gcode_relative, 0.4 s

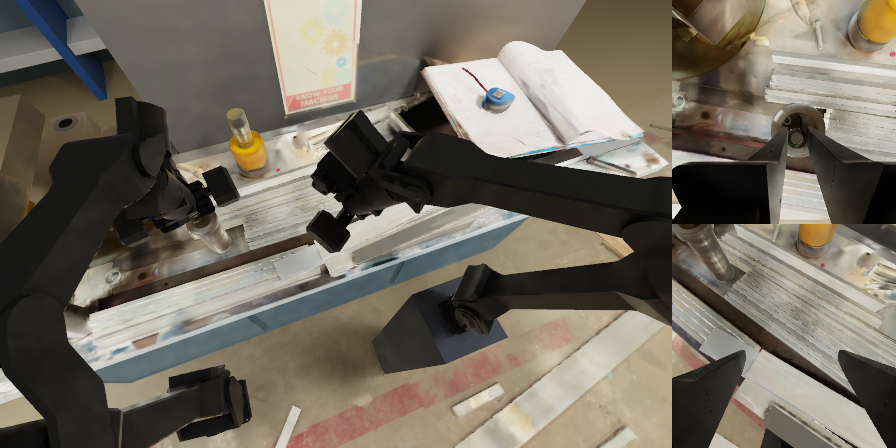R 244 -48 143, 45 33 -83, 60 -80 1, 86. L 319 204 142, 35 6 -93, 18 -98 0, 14. Camera -28 43 597, 46 -16 -87, -34 -94 0

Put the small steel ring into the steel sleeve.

T1 G91 G1 X0.0 Y0.0 Z0.0 A0.0 B0.0 C0.0 S86.0
T2 G91 G1 X6.4 Y-2.4 Z-16.9 A0.0 B0.0 C0.0 S0.0
